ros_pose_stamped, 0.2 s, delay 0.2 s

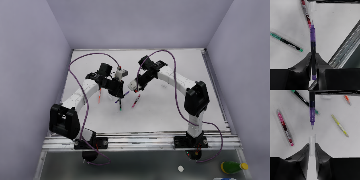R 314 40 144, -17 66 -73, 64 64 42, 13. L 254 116 146, 13 -65 -75, -63 -63 44, 9. Camera -167 45 951, 49 -1 -87, -1 -100 0
right_pose: {position: {x: 0.3138, y: 0.0396, z: 0.1437}, orientation: {x: -0.296, y: -0.882, z: -0.307, w: 0.199}}
right_gripper: {position: 0.0133}
left_pose: {position: {x: 0.2540, y: 0.1156, z: 0.1464}, orientation: {x: 0.887, y: -0.295, z: 0.177, w: 0.310}}
left_gripper: {position: 0.0088}

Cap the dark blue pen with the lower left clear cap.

right_pose: {position: {x: 0.3067, y: 0.0496, z: 0.1412}, orientation: {x: -0.300, y: -0.883, z: -0.305, w: 0.193}}
right_gripper: {position: 0.0000}
left_pose: {position: {x: 0.2539, y: 0.1157, z: 0.1463}, orientation: {x: 0.887, y: -0.295, z: 0.176, w: 0.310}}
left_gripper: {position: 0.0000}
